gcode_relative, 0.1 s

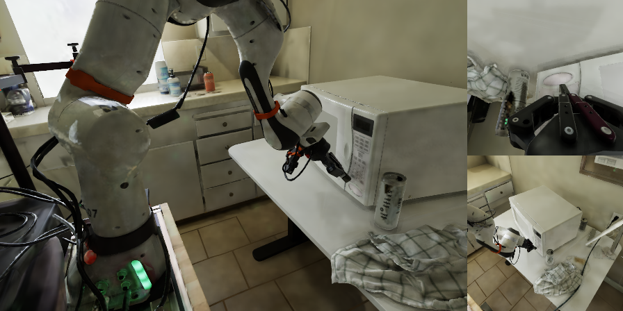R 640 15 84, 50 -47 -73, 64 76 -5, 0. Camera 57 -482 516, 35 84 -42, 90 -42 -9

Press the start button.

G91 G1 X4.4 Y-1.1 Z0.5
